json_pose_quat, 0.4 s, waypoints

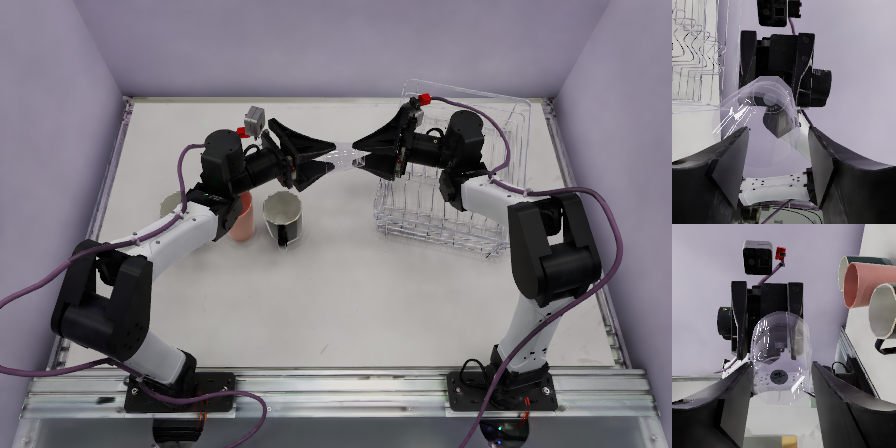R 384 -35 263, 25 97 0, -1 1 -100, 48. L 363 29 278, 55 -83 -8, 7 -6 100, 49. Camera -165 16 968, 49 -1 -87, 0 -100 1
{"right": {"position": [0.384, -0.035, 0.263], "rotation": [0.703, -0.700, 0.094, -0.083], "gripper": 0.048}, "left": {"position": [0.363, 0.029, 0.278], "rotation": [0.651, 0.702, 0.220, 0.186], "gripper": 0.049}}

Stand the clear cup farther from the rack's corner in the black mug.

{"right": {"position": [0.384, -0.035, 0.262], "gripper": 0.004}, "left": {"position": [0.370, 0.028, 0.292], "rotation": [0.656, 0.696, 0.212, 0.199], "gripper": 0.050}}
